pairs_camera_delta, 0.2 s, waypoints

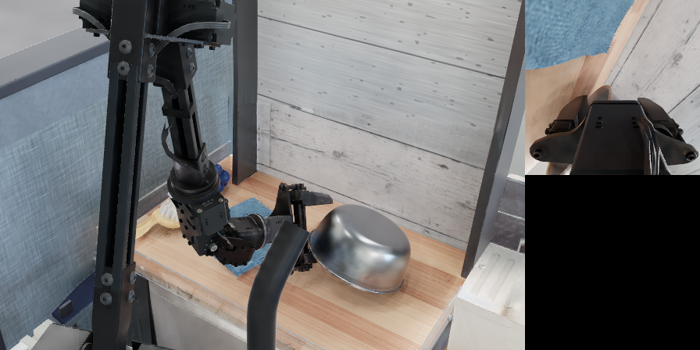R 67 59 767, 79 -3 61, -8 -99 6, 49. Camera 522, 0 -83 -55

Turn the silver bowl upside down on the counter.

position x=-14 y=+6 z=+1 rotation rx=+3.0 ry=-3.4 rz=+8.4 grip=+1
